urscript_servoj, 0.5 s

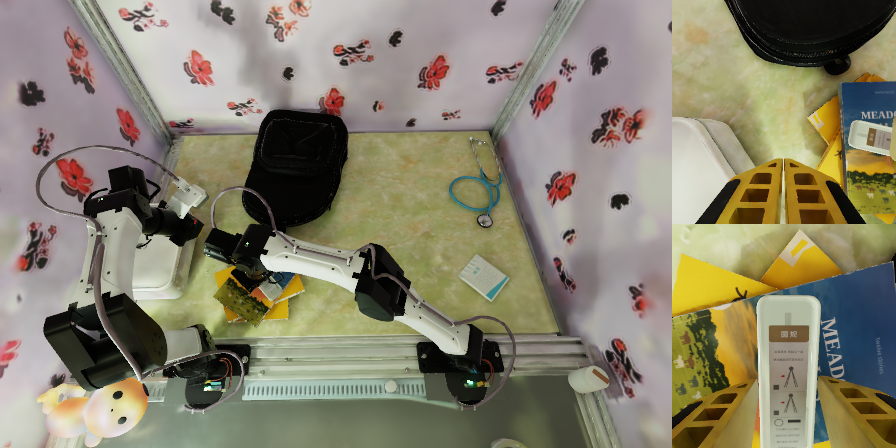R joints 71 142 133 -69 8 24, 196 191 66, 20 16 -97, 72 -70 3, 42. L joints 18 76 63 -59 24 50, 285 332 158, 40 -30 -87, -57 -82 1, 0. Camera -116 0 846, 51 -1 -86, -1 -100 0
servoj([1.2449, 2.4716, 2.3290, -1.1994, 0.1370, 0.4185]) # right
rq_move(141) # right
servoj([0.3145, 1.3230, 1.1041, -1.0326, 0.4233, 0.8748]) # left
rq_move(255) # left

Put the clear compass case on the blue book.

servoj([1.2460, 2.4705, 2.3371, -1.1940, 0.1258, 0.4198]) # right
rq_move(85) # right
